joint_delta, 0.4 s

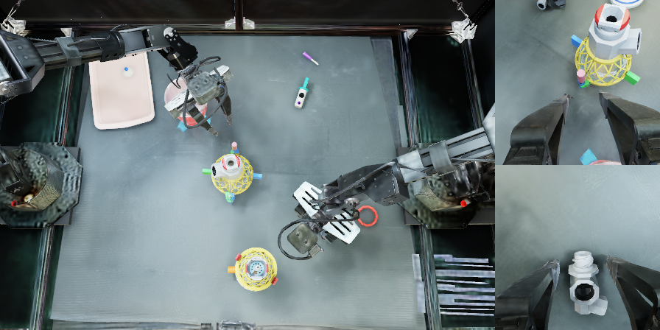R joints 11 0 46 15 32 -46, -93 -172 18, -19 17 -97, 70 72 -1, 48. L joints 35 18 13 -54 67 114, 110 37 118, -59 -48 -65, -61 80 -4, 26. Camera -207 -15 934, 27 -1 -96, 0 -100 1

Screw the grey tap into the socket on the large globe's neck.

R500500500499500500452 L500500500500500500501
